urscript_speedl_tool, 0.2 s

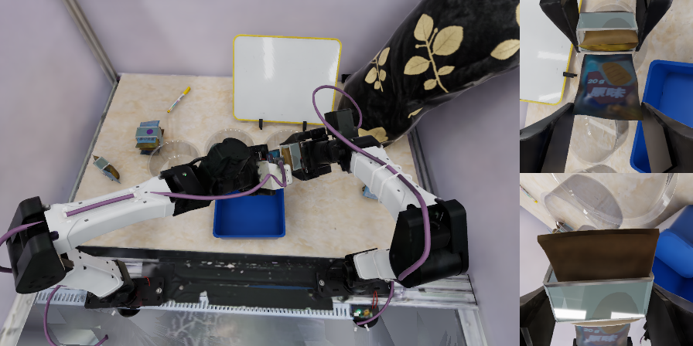R 79 707 443, -50 76 41, 20 57 -80, 74. L 2 649 382, 67 51 54, 19 59 -78, 63. Camera 864, 0 87 49, 100 0 0

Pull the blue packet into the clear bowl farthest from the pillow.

speedl(in_tool([0.017, 0.003, 0.010, 0.04, 0.05, -0.15]), a=5) # right
rq_move(156) # right
speedl(in_tool([-0.033, -0.017, -0.038, 0.03, -0.04, -0.11]), a=5) # left
rq_move(78) # left
